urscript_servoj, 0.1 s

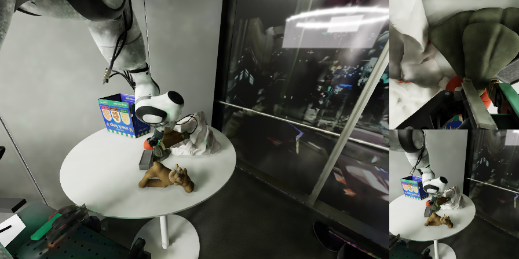R joints 0 32 8 -117 61 154 -117, 615 132 53, 20 48 -85, -93 38 -1, 21. Camera 35 -314 500, 83 33 -44, 39 -92 4
servoj([0.0017, 0.5638, 0.1409, -2.0486, 1.0702, 2.6945, -2.0410])
rq_move(192)

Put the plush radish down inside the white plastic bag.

servoj([0.0497, 0.4084, 0.0810, -2.1154, 0.9072, 2.6268, -1.8424])
rq_move(255)
